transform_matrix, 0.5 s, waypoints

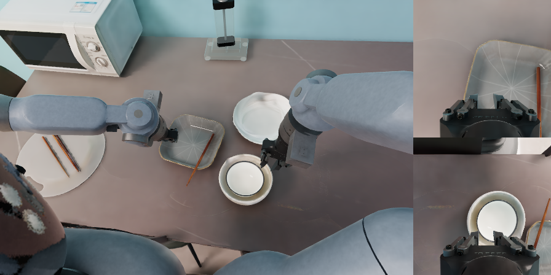R 358 -268 162, 6 25 -97, 17 95 25, 25. L 497 32 73, 37 -1 -93, -8 -100 -2, 27. Camera 9 -211 858, 53 13 -84, 7 -99 -11
right matrix: -0.983 0.174 0.055 0.358 0.183 0.952 0.248 -0.268 -0.010 0.253 -0.967 0.162; gripper: 0.025
left matrix: 0.925 -0.082 0.371 0.497 -0.085 -0.996 -0.008 0.032 0.370 -0.025 -0.929 0.073; gripper: 0.027

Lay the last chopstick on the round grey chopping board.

right matrix: -0.983 0.174 0.055 0.358 0.183 0.951 0.248 -0.268 -0.009 0.254 -0.967 0.162; gripper: 0.026
left matrix: 0.909 -0.276 0.314 0.447 -0.260 -0.961 -0.091 -0.068 0.327 0.001 -0.945 0.074; gripper: 0.028
